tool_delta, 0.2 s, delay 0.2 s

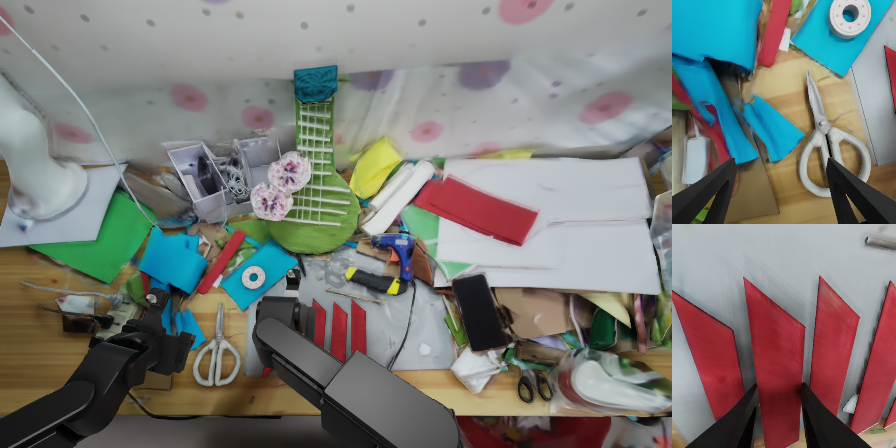R -79 810 135, 7 100 0, 100 -7 -6, 32. L -306 736 113, 9 91 40, 97 0 -23, 69. Camera 836, 1 90 43, 100 -1 0

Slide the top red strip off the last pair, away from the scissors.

R502498507500497501494 L500500500500500500501
